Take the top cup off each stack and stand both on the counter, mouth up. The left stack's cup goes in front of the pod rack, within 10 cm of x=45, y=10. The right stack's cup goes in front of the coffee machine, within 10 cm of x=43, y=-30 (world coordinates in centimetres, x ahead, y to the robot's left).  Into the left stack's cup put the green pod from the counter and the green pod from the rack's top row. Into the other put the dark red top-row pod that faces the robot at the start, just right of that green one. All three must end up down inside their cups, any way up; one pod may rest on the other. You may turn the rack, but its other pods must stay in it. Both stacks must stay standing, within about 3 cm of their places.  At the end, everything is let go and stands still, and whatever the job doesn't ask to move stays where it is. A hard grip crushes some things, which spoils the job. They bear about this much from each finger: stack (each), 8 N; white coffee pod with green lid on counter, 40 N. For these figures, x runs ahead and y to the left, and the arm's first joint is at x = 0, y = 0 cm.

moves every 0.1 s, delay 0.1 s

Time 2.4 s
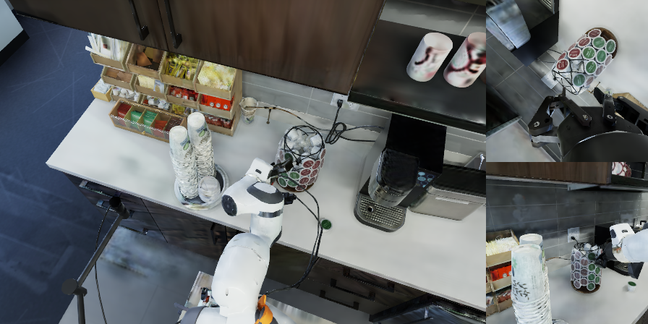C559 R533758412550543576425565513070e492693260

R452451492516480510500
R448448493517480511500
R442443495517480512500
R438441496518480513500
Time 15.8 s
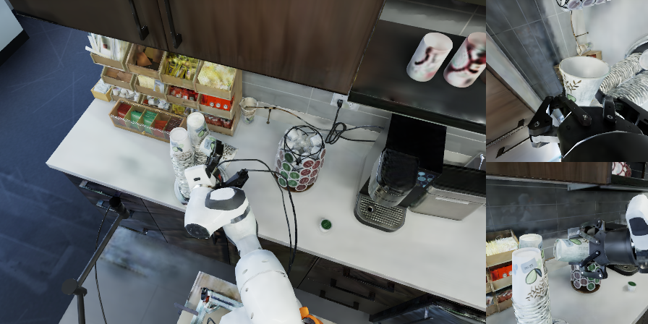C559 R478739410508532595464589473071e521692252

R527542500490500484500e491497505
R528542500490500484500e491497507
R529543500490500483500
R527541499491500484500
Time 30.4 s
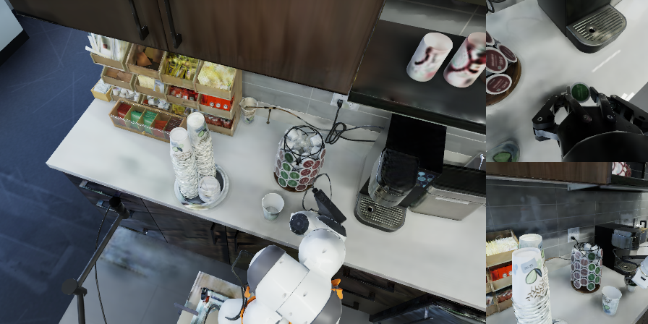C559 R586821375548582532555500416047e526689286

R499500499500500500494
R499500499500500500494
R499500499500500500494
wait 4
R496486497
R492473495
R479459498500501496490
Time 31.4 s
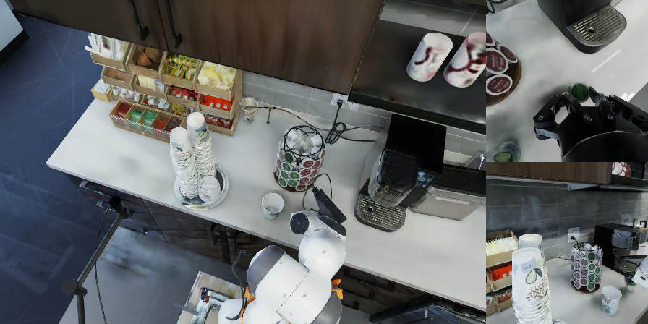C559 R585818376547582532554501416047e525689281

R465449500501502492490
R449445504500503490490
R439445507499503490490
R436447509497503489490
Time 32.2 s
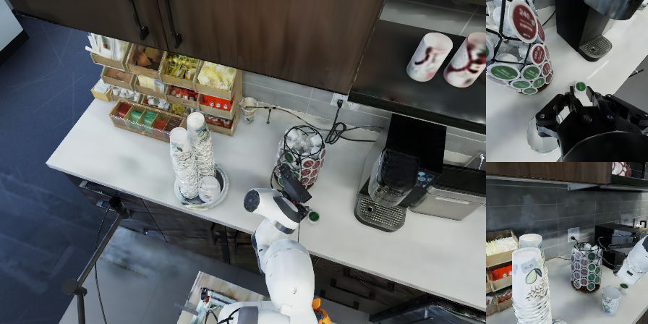C559 R555792385562573529550492414037e519690261

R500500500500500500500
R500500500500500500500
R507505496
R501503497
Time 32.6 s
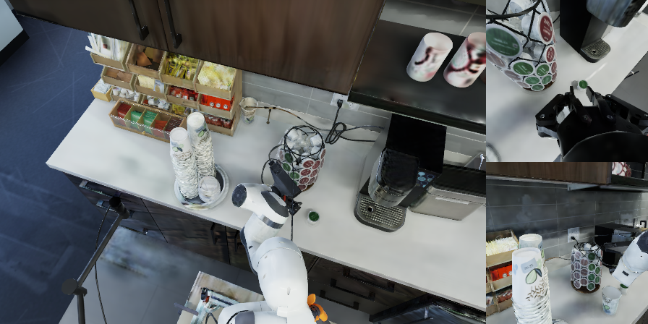C559 R552789387563572529550491414037e519690261

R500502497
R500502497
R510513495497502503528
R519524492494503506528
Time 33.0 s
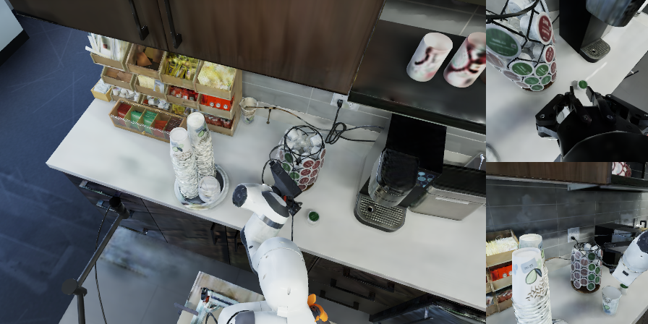C559 R552789387563572529550491414040e519690262

R525531490492503508525
R529537490492501511515
R530540490493498513505
R531541491494496515500
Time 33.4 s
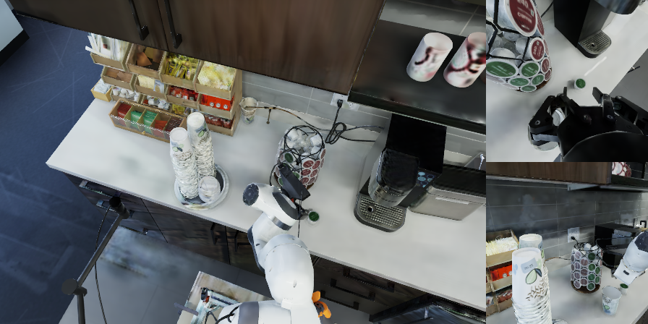C559 R559798384557579524549491413066e520689266

R526534491495497513500
R523535494496497513500
R519535497497497512500
R518535499498497512500
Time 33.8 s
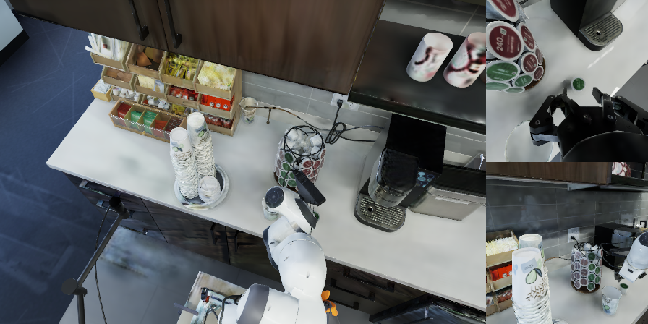C559 R567808382545586523552495415066e523689271

R518532499498497510500
R517527500498498508500
R514517502498498505500
R512514505499498503500
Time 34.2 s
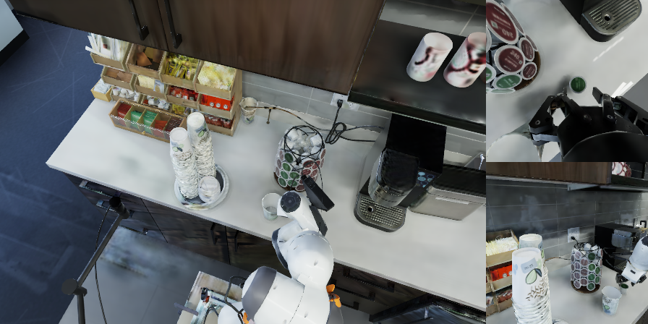C559 R570816381537590523554500416066e524688277

R510512506
R509512505
R509512505
R510511505
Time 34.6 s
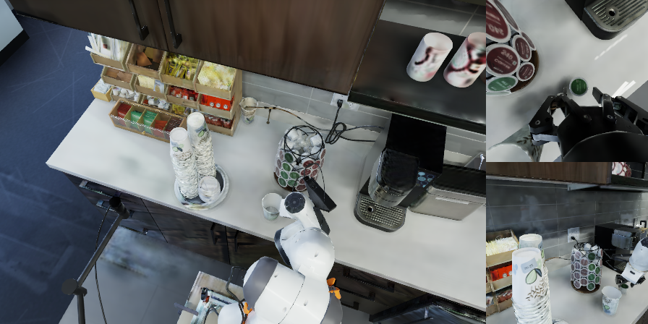C559 R571820382535591523555501416066e525689283

R511511505
R511511504
R510508503
R509505503
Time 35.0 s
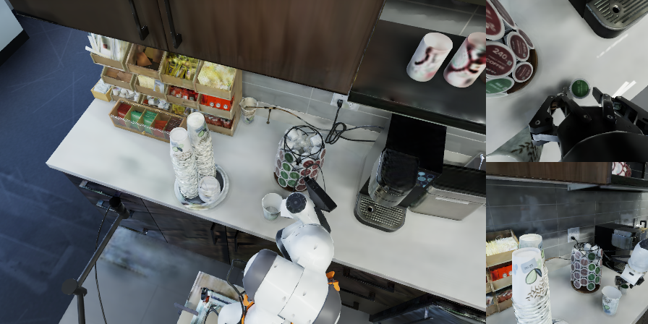C559 R572822383535591523555500416066e525689286

R508503502
R507501502
R507501501
R507501501
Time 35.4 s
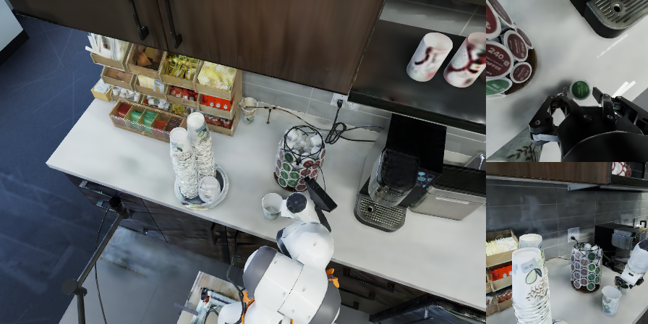C559 R573822383535591523555500416066e525689287

R506501501
R504501501
hold
hold
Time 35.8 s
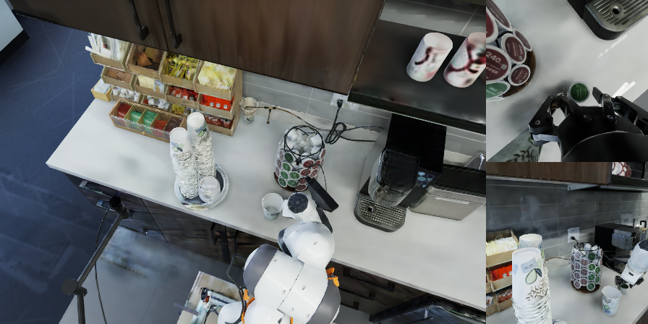C559 R574823383535591523555500416066e525689288

hold
hold
hold
R499499500500500500476
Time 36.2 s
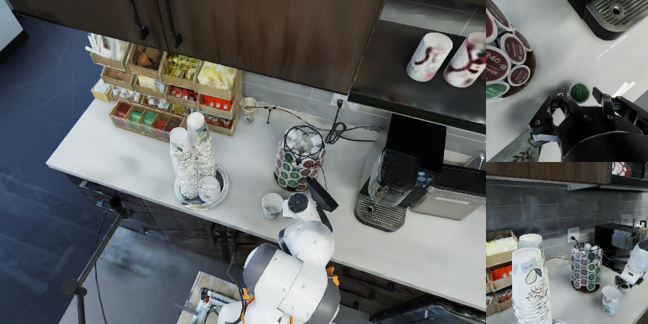C559 R574823383535591523555500416066e525689289

R499499500500500500476
R499499500500500500480
R499499500500500500490
R499500499500500500494
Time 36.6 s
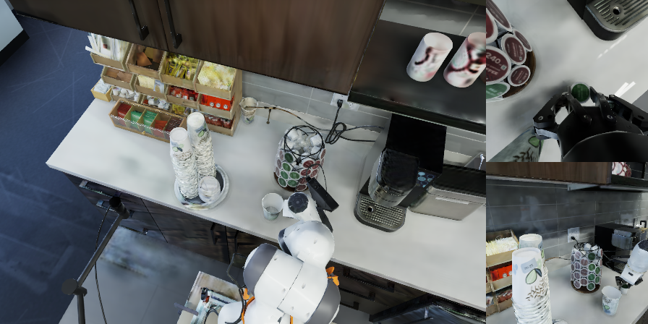C559 R574823383535591523555500416047e525689288

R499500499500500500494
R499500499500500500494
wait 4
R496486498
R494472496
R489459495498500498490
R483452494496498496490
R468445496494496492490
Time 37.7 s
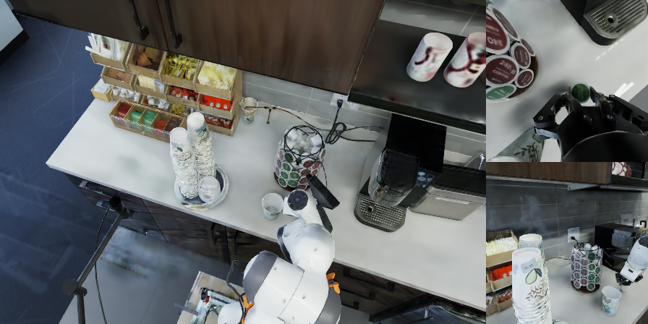C559 R574814384538590523555498416040e524689281

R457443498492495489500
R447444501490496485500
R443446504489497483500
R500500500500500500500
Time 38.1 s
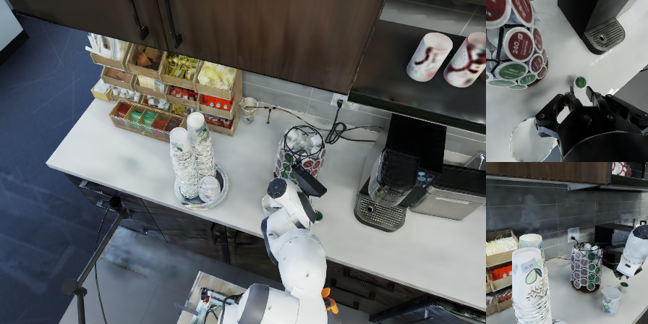C559 R561798385550584518558482420037e522689269

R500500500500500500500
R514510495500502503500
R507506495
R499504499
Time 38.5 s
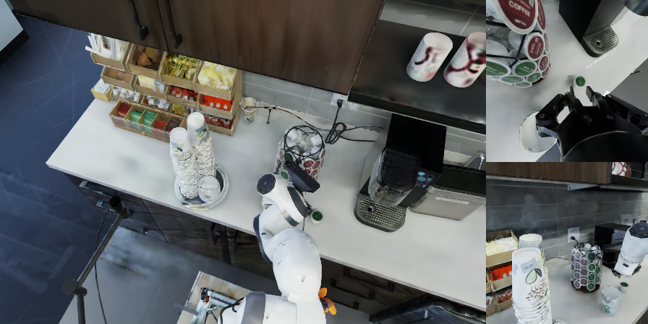C559 R562797386551584518557483420037e522689268

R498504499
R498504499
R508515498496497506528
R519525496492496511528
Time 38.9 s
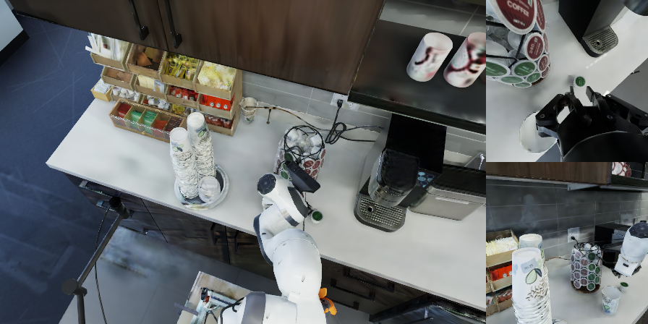C559 R562797386551584518558483420040e523689268

R522526495491497512525
R525531497491498516515
R525532501491499518505
R521528504492499516500
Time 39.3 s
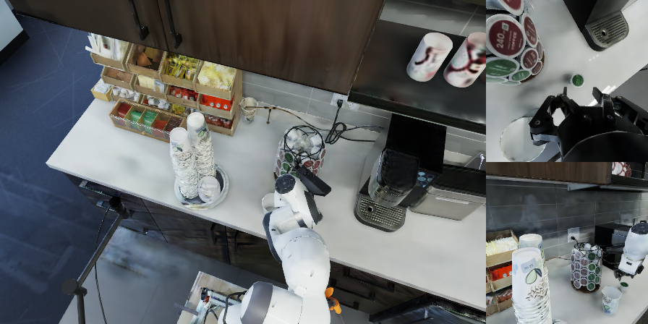C559 R569806382536592512562486423066e525689273

R519530507497499515500
R514529509501499514500
R510529508502499514500
R508524507502499511500
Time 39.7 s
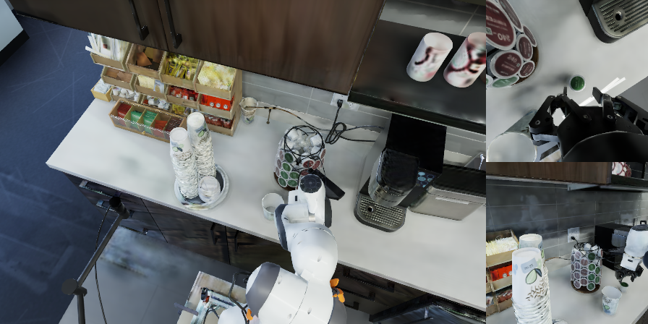C559 R574815382521597511563496423066e527689280

R506520508501498507500
R503516509501498503500
R502514509
R501512508
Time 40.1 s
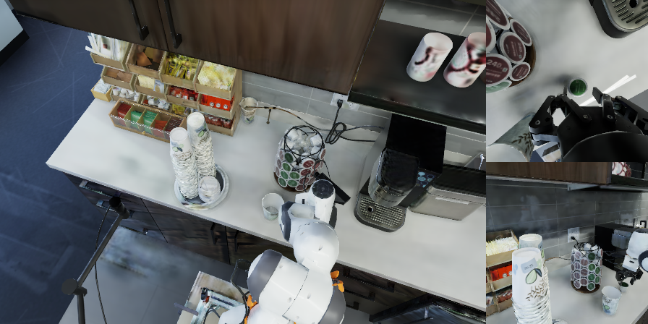C559 R576820382515598514564501423066e527689286

R501512506
R501511506
R501511506
R501509505
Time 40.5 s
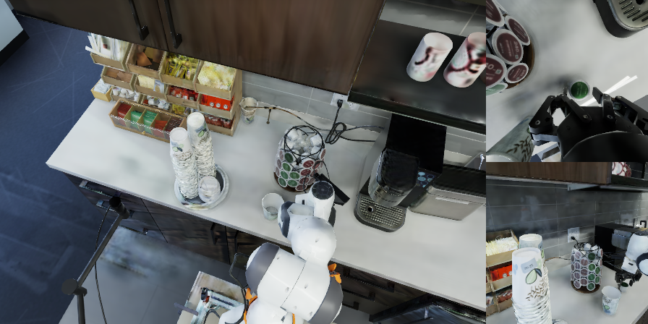C559 R576823383515598514564501423066e526689290

R500507505
R500504504
R500502505
R500501505
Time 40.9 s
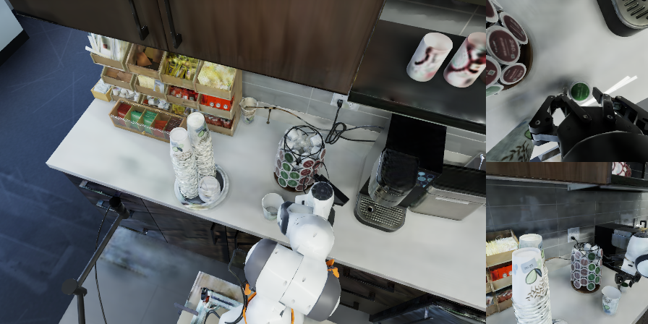C559 R576825383516598513564500423066e526690292

R499500505
R500500504
R500500503
hold
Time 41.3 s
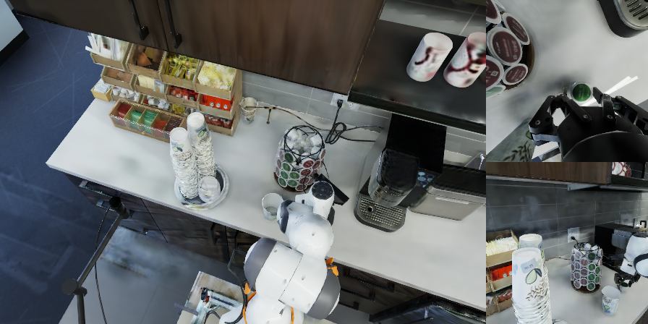C559 R576825384515598514565501424066e525690293

hold
hold
hold
hold
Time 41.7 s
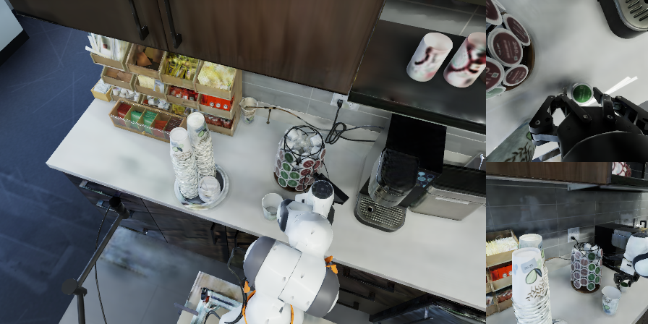C559 R576825385515598513565500424066e525690294

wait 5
R500498498
R500496497
R500496497500500500470
R500496498500500500470
R500496498500500500474
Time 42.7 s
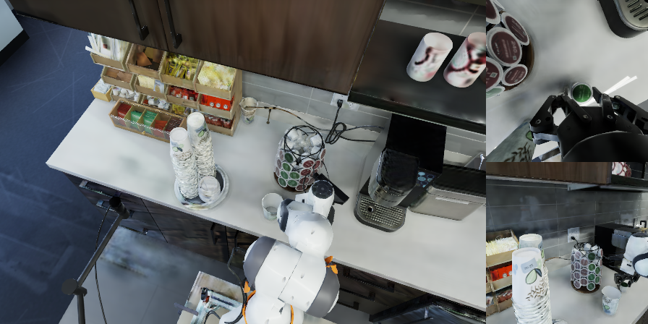C559 R576825384515598513565500424051e525690294

R500496498500500500484
R500497498500500500488
R500497498500500500488
R500497498500500500488
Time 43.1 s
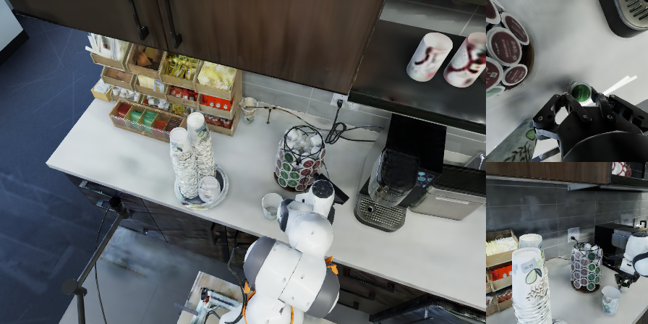C559 R576825384515598512565500424048e525690293

R501497499
R501498499
hold
hold
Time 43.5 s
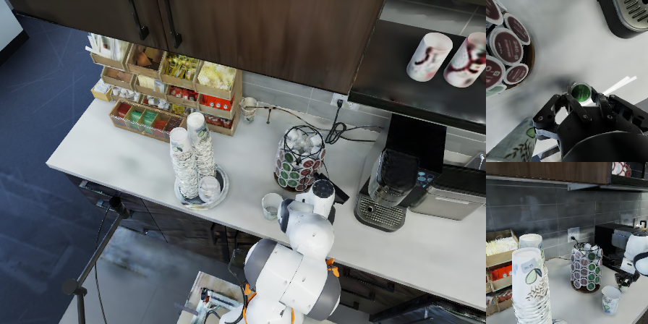C559 R576824384515598513565500424048e526690292

R500498499
R500495500
R499495500
R499495501
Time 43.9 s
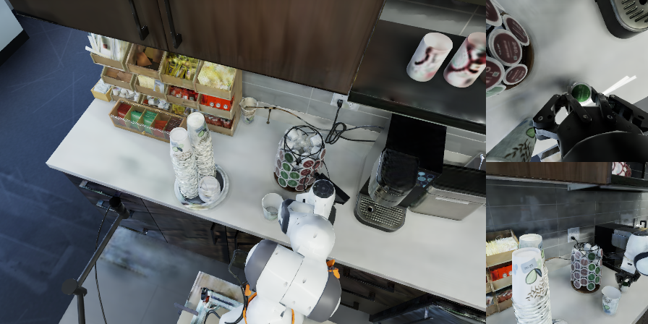C559 R577823384515598512565500424048e526690291

R499497501
R499499501
hold
hold
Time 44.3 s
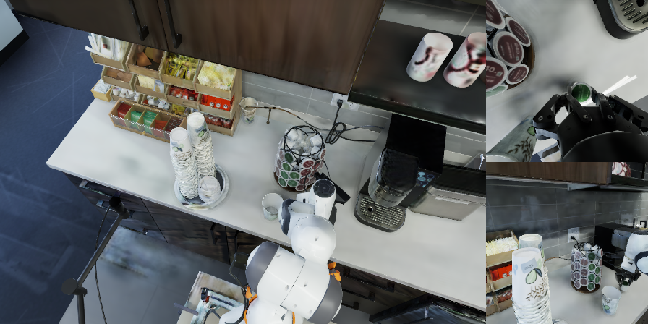C559 R577822384515598513564500424048e526689289

hold
R499487501
R499474501
R491463503500501498490
R483456504499501497490
R467452505499501496490
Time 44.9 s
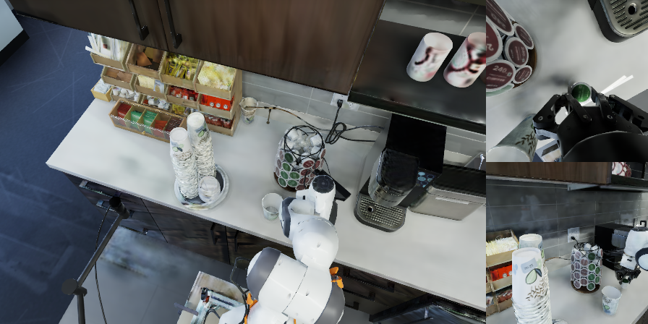C559 R574813384518598510564496423048e527689282

R455450506498501495490
R446450507497501493490
R443451508497501491490
R447460508497500490490
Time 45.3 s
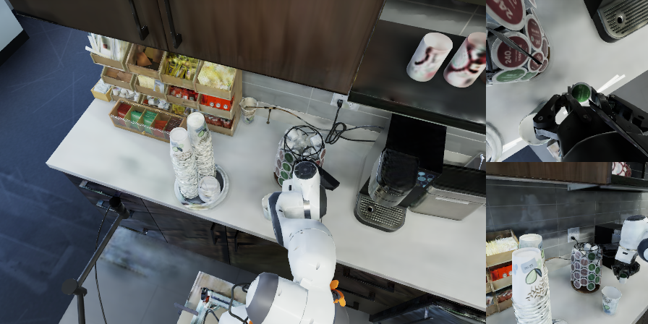C559 R562799386525597507563490423048e526689274

R451469508497500490490
R454476507497500491490
R468487506498499494490
R465495507500499500490
